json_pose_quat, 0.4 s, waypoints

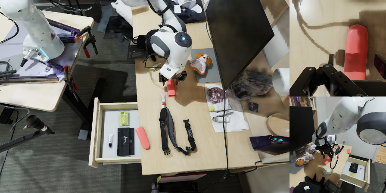R 686 -70 38, -3 2 -100, 97 25 -2, 68. Camera 638 -613 919, -8 44 -89, 98 18 0
{"arm": {"position": [0.686, -0.070, 0.038], "rotation": [0.015, -0.613, -0.790, 0.001], "gripper": 0.068}}

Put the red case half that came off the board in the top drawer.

{"arm": {"position": [0.693, -0.072, 0.017], "rotation": [0.002, -0.610, -0.792, -0.002]}}
